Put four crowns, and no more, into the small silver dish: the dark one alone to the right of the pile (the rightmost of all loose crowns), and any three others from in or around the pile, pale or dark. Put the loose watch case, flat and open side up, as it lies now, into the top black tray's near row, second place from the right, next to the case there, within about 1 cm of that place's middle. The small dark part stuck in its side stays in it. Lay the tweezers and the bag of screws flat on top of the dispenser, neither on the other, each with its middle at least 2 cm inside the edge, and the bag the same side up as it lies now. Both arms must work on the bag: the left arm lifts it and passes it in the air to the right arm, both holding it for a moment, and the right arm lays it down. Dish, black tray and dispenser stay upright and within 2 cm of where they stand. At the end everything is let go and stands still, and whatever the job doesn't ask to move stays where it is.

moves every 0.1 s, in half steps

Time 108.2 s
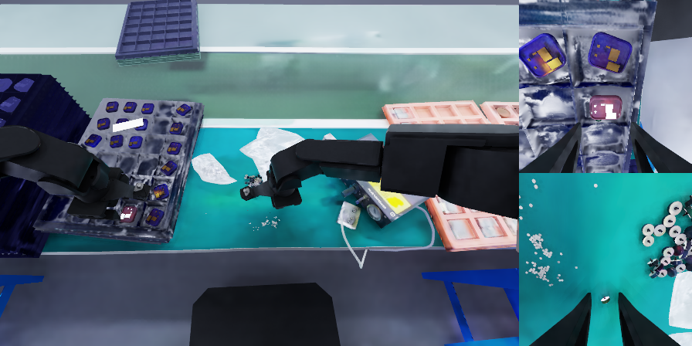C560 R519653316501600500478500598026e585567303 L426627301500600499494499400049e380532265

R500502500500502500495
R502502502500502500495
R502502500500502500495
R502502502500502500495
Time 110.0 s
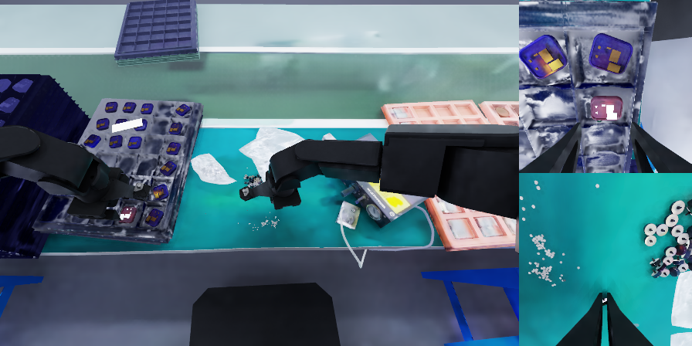C560 R519653315502600499479501598004e585567303 L426627301500600499494499400049e380532265

R500452504
R500458508
R505470516504500504500
R511484513
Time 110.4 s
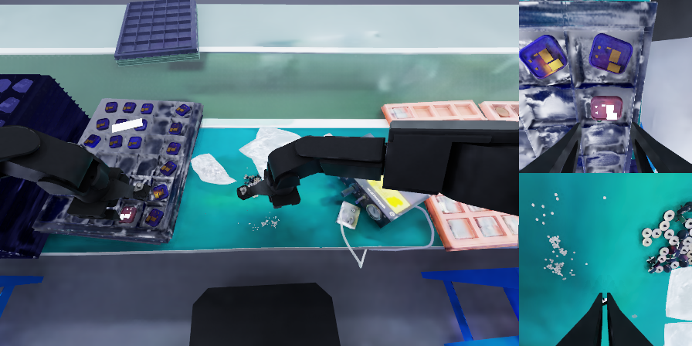C560 R518649314502600499478502598004e586566304 L426627301500600499494499400049e380532265

R508486510
R508486510
R508486510
R506488510
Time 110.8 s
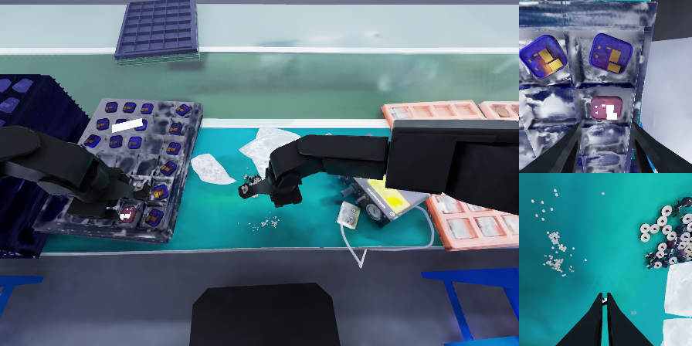C560 R519648315501600499478501598004e587565304 L426627301500600499494499400049e380532265

R502492508
R500496502
hold
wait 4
R524498495500510500500 L517494515502508504500
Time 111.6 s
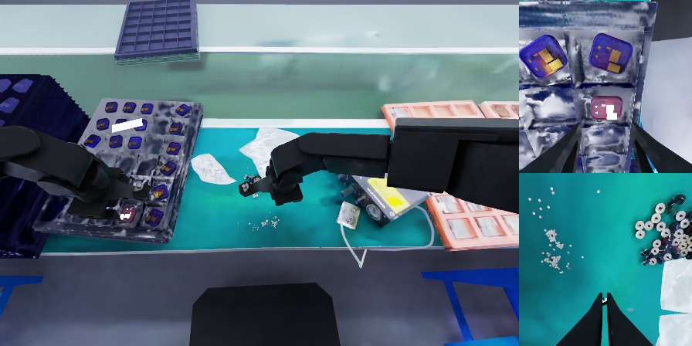C560 R519647316501600500480500598004e589565303 L425627301499600499494499400049e380532265

R549496490500518500500 L535488526504516508500
R571500479498524500500 L558486541506524508505
R574506468496526500500 L578490544504530506505
R560506463496520502500 L570492538504528504500
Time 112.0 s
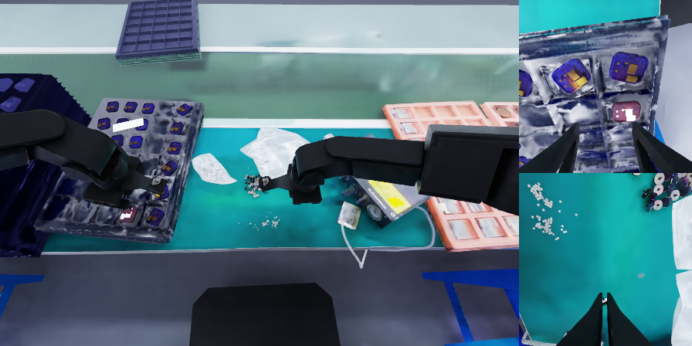C560 R532646315501600501497499600004e600564298 L434624309494600503480502402053e385533273

R558502467498520502500 L560498537504526506508
R561498471498524502500 L552504538503526512508
R557500470496522502500 L554506536504524510505
R561502471496522500500 L550506542504522510509
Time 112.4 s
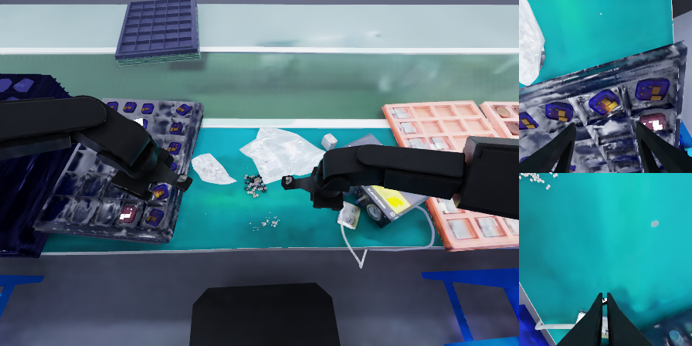C560 R543645312501600501511499599004e611563292 L444623314491599508465504407059e392535282

R563502471498524500500 L544506544503522514508
R561502471498522500500 L544508544505520512505
R563502469496522500500 L554508545505522512509e560516549
R559502471496524502500 L552508546503524514508
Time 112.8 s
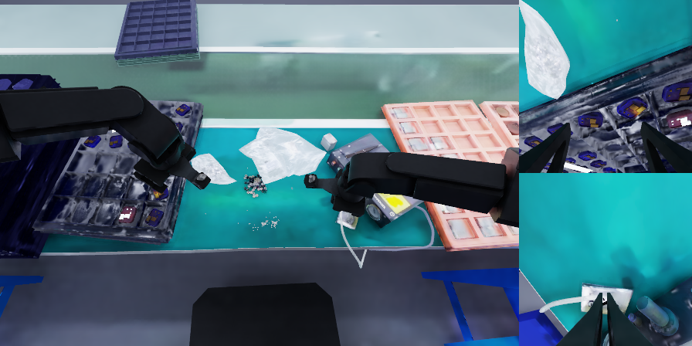C560 R557645309501600501530499595004e622560283 L454624322483598513448502415072e403536293

R553502472498520502500 L550508544504520510505
R535518478498512500500 L556504547506520508508
R515530483 L552504550507524512508
R505530486496502500500 L546504542506520510505
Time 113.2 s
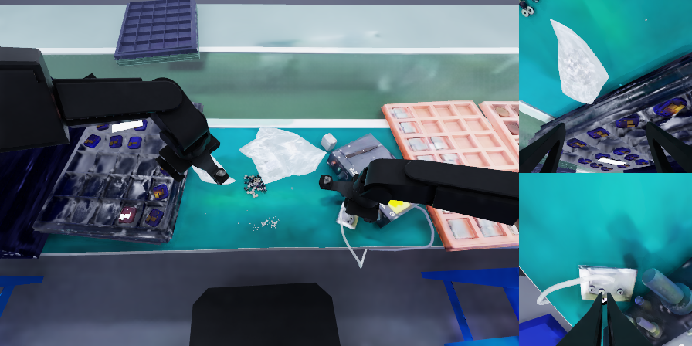C560 R564646307500600501538499593004e626559278 L464624330480596520434503425080e414538300

R506532490 L548516536504520510508
R498534490e490524494 L540526540505524514507
R499532488e490524494 L531548529502514510505
R489524487 L526558511
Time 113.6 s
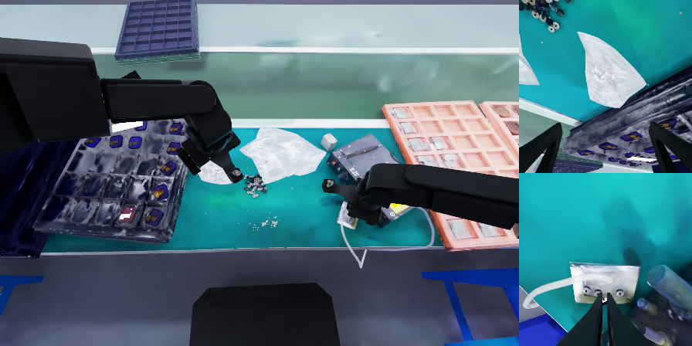C560 R567650306502600500539499592004e626561277 L472627337479594527425502434087e425539306

R482514493 L500562504498496504500
R482514495 L494562494496496506500
R482512493 L502544496
R484512493 L506536496
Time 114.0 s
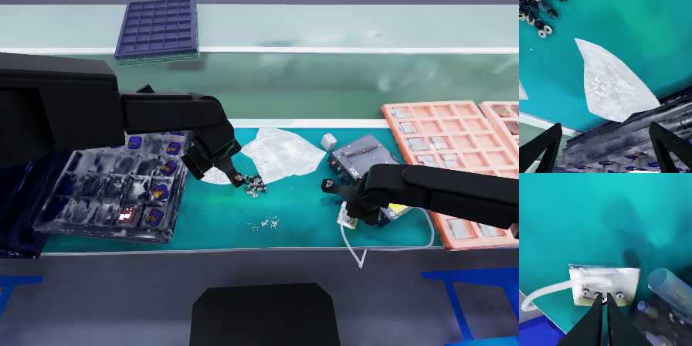C560 R566651306502600500539499592004e626561277 L472635338478594526426502433087e428544306

R484510491 L502534496
R484510491 L498536492
R484510491 L500532492e512526497
R484510491 L502530494e512524497
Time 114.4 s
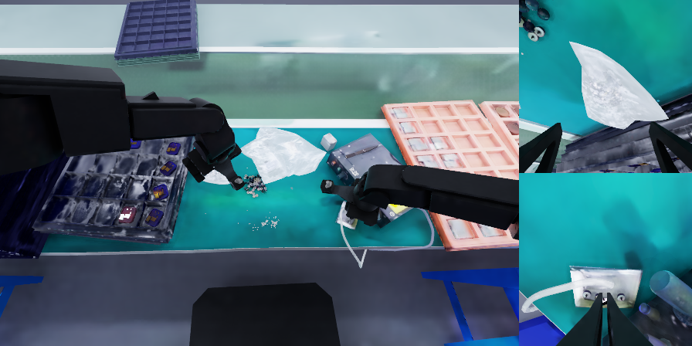C560 R566651306501600500539499592004e626561277 L471638338477593527425501433087e429546306

R488508493 L504530492
R496504498 L506526498
R498504498 L508520498
R498504498500500500514 L506516494
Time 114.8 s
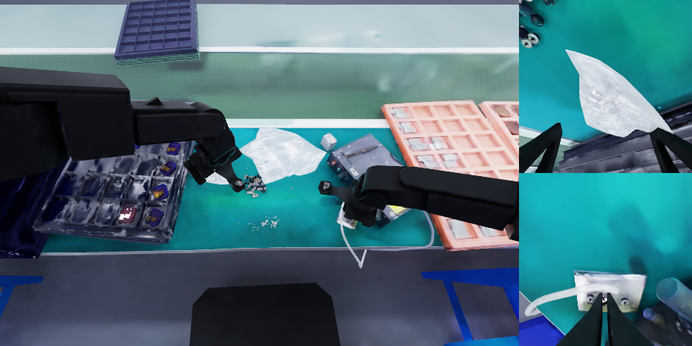C560 R565652306501600500538500592006e625562278 L472641338477594526426501433087e430548305

R498502498500500500507 L504514494
R496502494 L504512496
R494502492 L504512496
R496500494 L504512496
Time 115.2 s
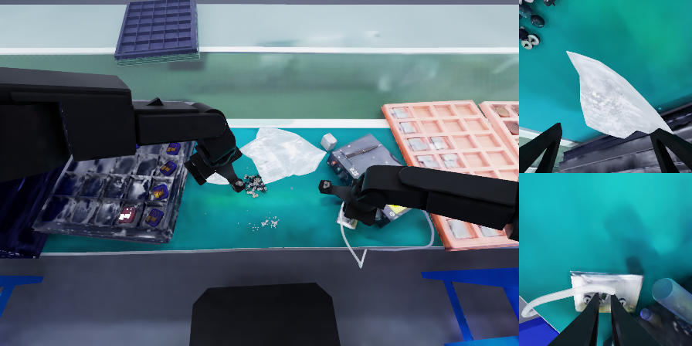C560 R565652306501600500539499592012e625562278 L472642338477594526426500433087e430548305

R496500494 L504510496
R496500494 L502506496
R496500494
R496500494
R496500494
R496500494
R496500494
R496500494
R496500494
R496500494
R498496496 L504516504500504500500
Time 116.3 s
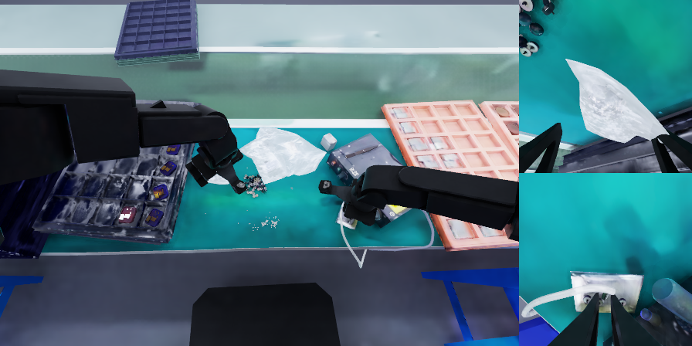C560 R565652306501600500539499592012e625562278 L472643338477594526425500433087e432549305

R498492496 L508534508500506500500
R498484496 L504542502
R500478498 L498540500
R500468500 L492526502
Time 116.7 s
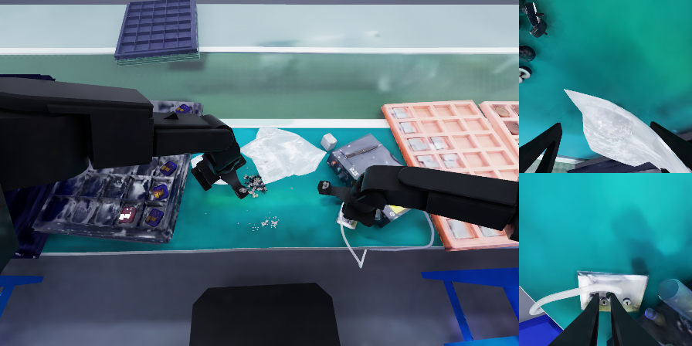C560 R564651305501600499538501592011e625562278 L474650338478594526424500435087e436552306

R506464506 L494514504
R508462510 L498508504
R515468515 L500504502
R517470515 L498504500
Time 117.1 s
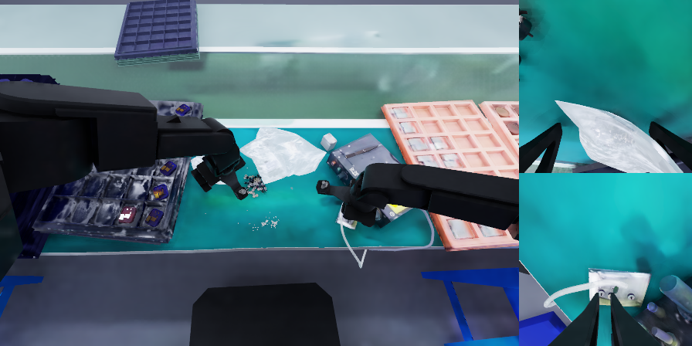C560 R562648304500600498537502593011e626561277 L473653338477594526424500435087e437553305

R517470513 L498502502
R517468515 L500504502
R517466517 L500506502
R517468515 L498506500
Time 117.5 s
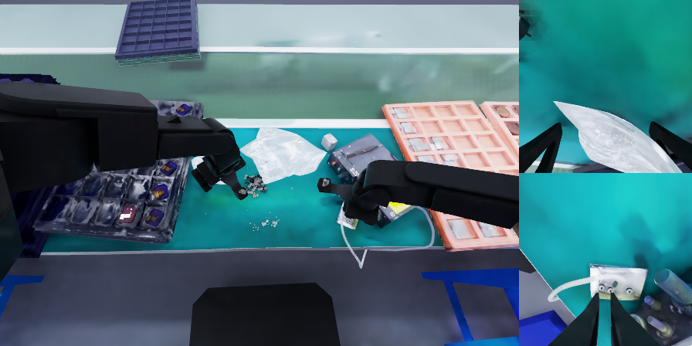C560 R562645304500600498537502593011e627560277 L473653338478594526424500435087e437553306

R515474515 L496506500
R517482513 L496506500
R517484513 L496506500
R517484513 L496506500
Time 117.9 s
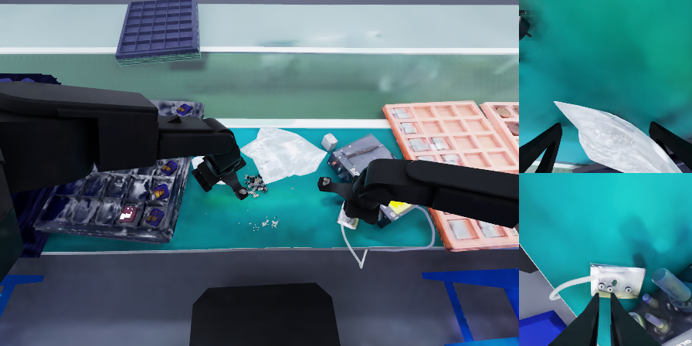C560 R562644304500600498537502593011e627560277 L474653338478594526424500435087e437554306

R517484513 L494506500
R514488511 L496506500
R506492504 L494506500
R500496502 L496506500
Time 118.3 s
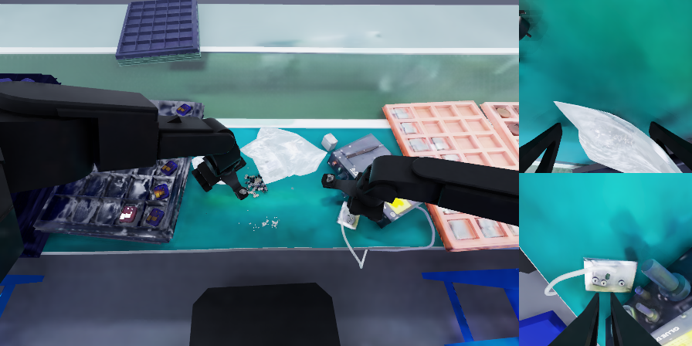C560 R564642305500600499538501592011e628558277 L474653338478594526424500435087e437554306

L496506500
L496506500
L496506500
L496506500
L494506500
L494504500
L494502500
L494502500500500500492
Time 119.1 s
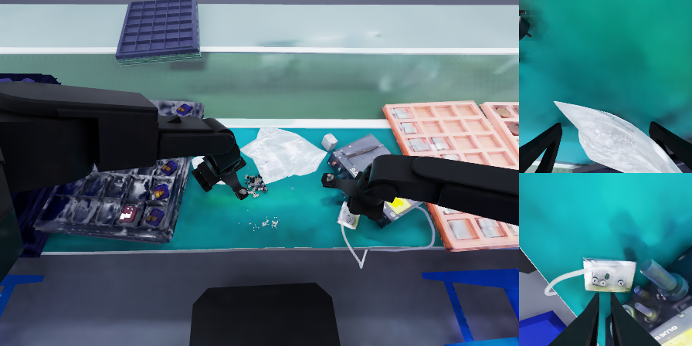C560 R564642306500600499538500592011e628558277 L474653338478594526424500435087e437554306

L496502500500500500492
L494502500500500500485
L494502500500500500485
L494502500500500500485
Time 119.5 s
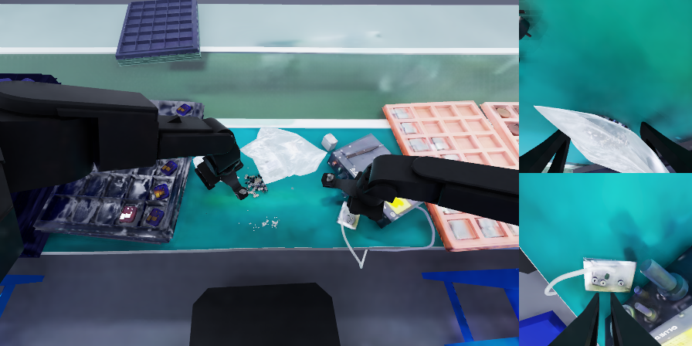C560 R564642306500600499538500592011e628558277 L474653338478594526423500436067e437553306

L494500500500500502485
L494500500500498500485
L496502500500498500485
L496502500500498500492
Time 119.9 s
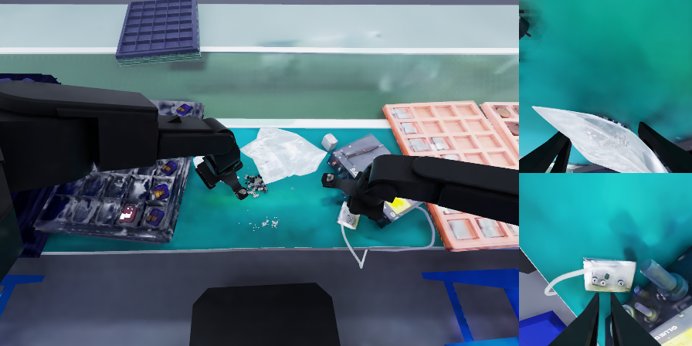C560 R564642306500600499538500592011e628558277 L474653338478594526423500436064e437553306

L496502498500498500492
L496490498500500500492
L496478500
L498450500
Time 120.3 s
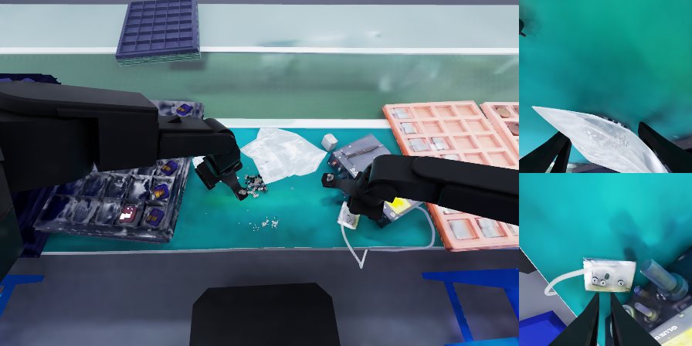C560 R564642306500600499538500592011e628558277 L473652337476594525424498435064e437553306

L506426500
L503434514
L503458518504500494490
L504482504
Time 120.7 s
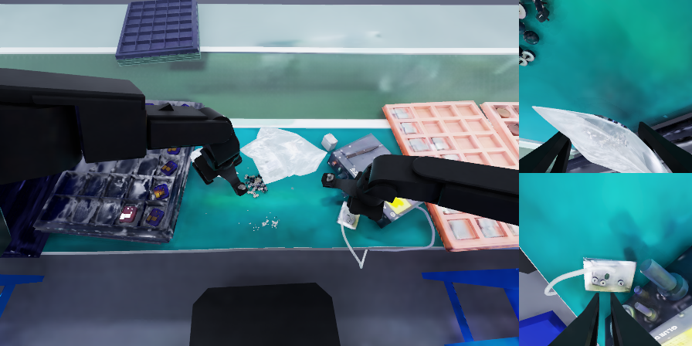C560 R564642306500600499538500592011e628558277 L473645338477594525424499436064e434549306

L504486502
L504486502
L504486502
L502488502
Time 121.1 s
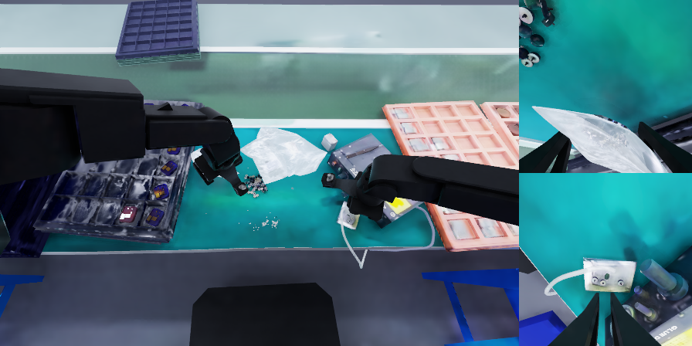C560 R564642306500600499538500592011e628558277 L474645337478594525423499436064e434549306

L500490504
L498492506
L500494506
L500496502
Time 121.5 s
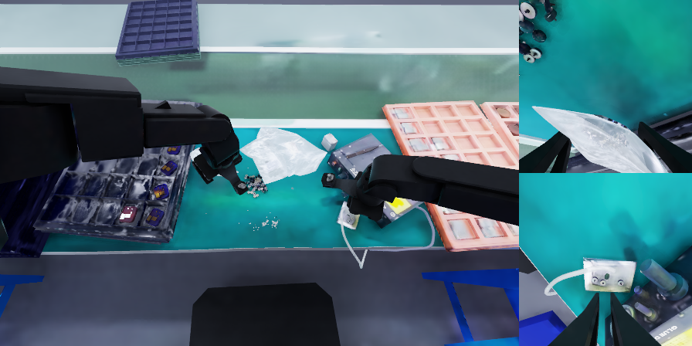C560 R564642306500600499538500592011e628558277 L474644338478594526423500436064e433549306

hold
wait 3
R494494498504504502500 L506492498500488500490
R486490495510508504500 L512484497500478498490
R472482489514508507500 L522482497500470496490
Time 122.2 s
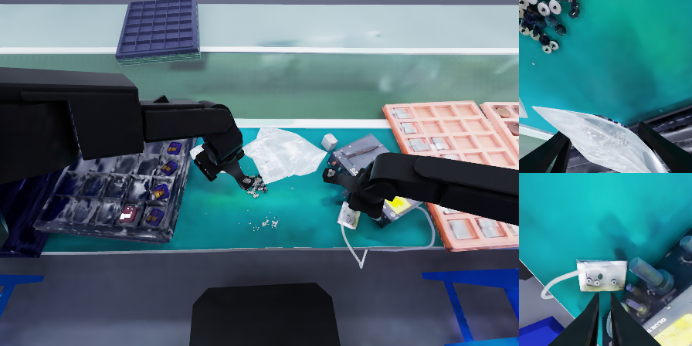C560 R564640308500600504542496591011e629558277 L475640338477594525428501430064e432549306

R463482474514508509500 L522486491496462496490
R457480474516510511500 L522492491496460496490
R457478474518510511500 L520490493498460496490
R457478474518510511500 L524488491498460496490
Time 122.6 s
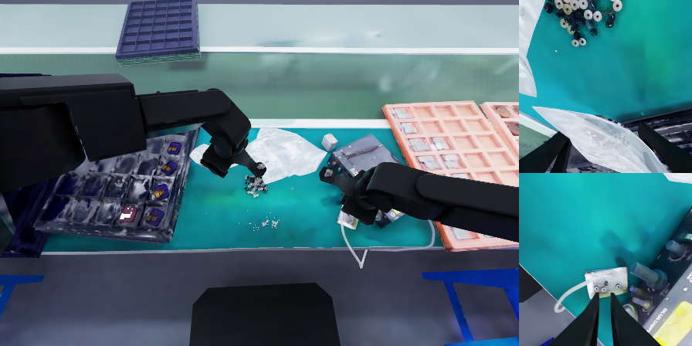C560 R558636306497598520552485584011e629561273 L479634337474595516454502411064e431551305

R451478472515510513500 L527488489496462496490
R449478474515510513500 L531490487496462496490
R443476475515508513500 L535490486496462494490
R435476473515508515500 L539490482496464494490e516492509
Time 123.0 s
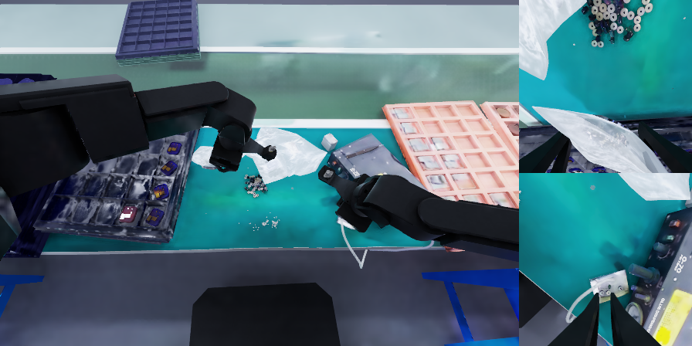C560 R553631305495594534562476575011e628566270 L483630336475597506484502401064e431552304

R435478473515508515500 L539490480496466494490e517484513
R437480471515508515500 L535484484500472498490
R439480471515508515500 L539480486500470496490
R439482469513508515500 L543484480496468494490e516490509
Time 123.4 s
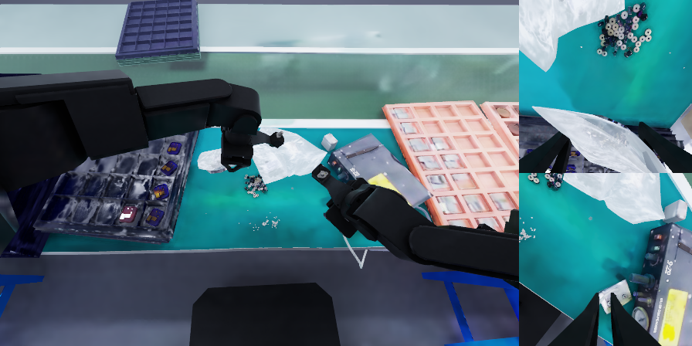C560 R547626305494588548570470565011e624572268 L486627334475597500507502400064e431550305

R439484469513508515500 L545486480496466492490e519484513
R439486469513508513500 L535488486500472496490
R439488467513508513500 L531488485500470492490
R439490469513508515500 L529494481498468490490
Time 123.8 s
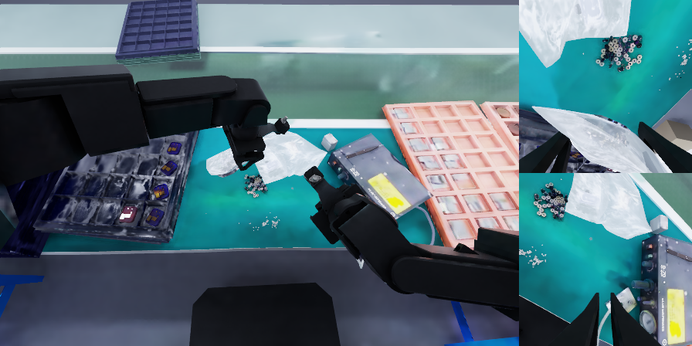C560 R539620304494578562578465552011e616582266 L493623333483598494537501407064e432548306

R441494471511510513500 L529496481499466488490e502490504
R443496475512510511500 L525504477497466488490e504484506
R443498479513510513500 L511500484502470496490
R447502482514510511500e440562447 L515494489500468492490
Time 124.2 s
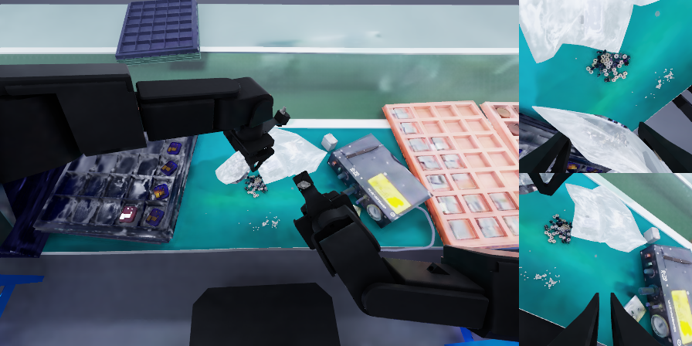C560 R531616302494568573585465540011e607591262 L497621331492599490560497420064e432548306

R449504484514512509500e439562435 L515496487499466488490
R451506488513516513512 L517500483499464486490e494496500
R448502494515514513512 L517506479497466488490e498494502
R452502496516514509522 L509502484500470496490
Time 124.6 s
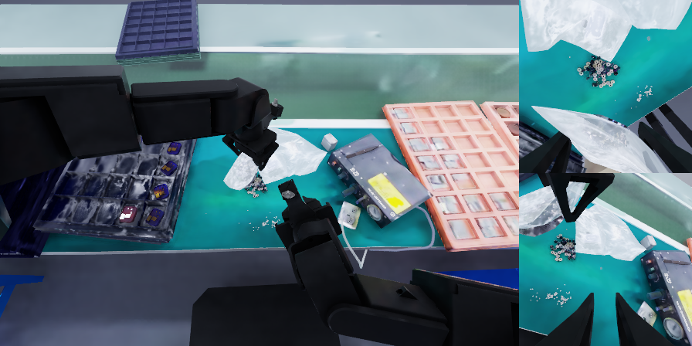C560 R525615302497559581589465528022e598600254 L500621329503599489577491437064e431548306

R450506494514514511516e427546431 L514496491500466492490
R448510496514514511524e423544424 L519496485501466488490
R452514492512518511516 L517506477499466488490
R452512500516516509524 L517506475497466488490e495526488
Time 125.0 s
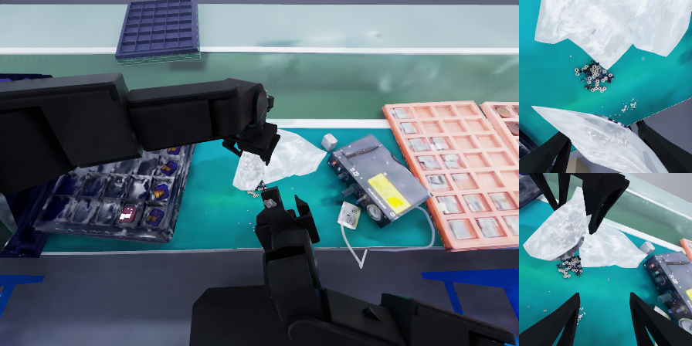C560 R516615303503546589594469512054e585607243 L502618329513599493592486463064e429551304

R454510504516514509516 L517504481497468488490e496524490
R464514496506508504510 L510500490500482494490
R468514495504506504515 L511504486498484494490
R474506497508508504514 L511508484498480494490
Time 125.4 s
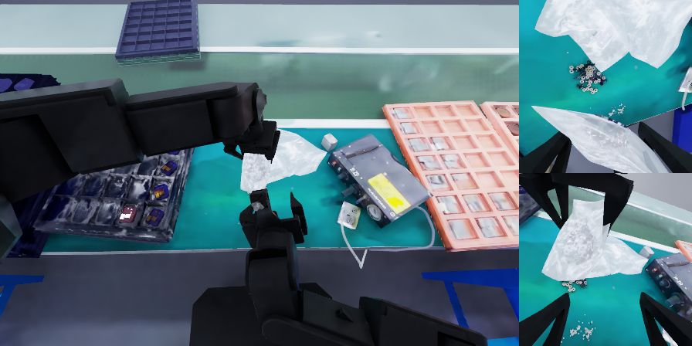C560 R512616304508538592596472503075e577609242 L504617328518598497596482479064e429554302

R468508497506506504509e455510478 L513508483496482492490
R468508495504506506500 L515508483496488494490
R478510491500504504500 L513506489498492496490
R476506493502502502508 L515504487498490496490
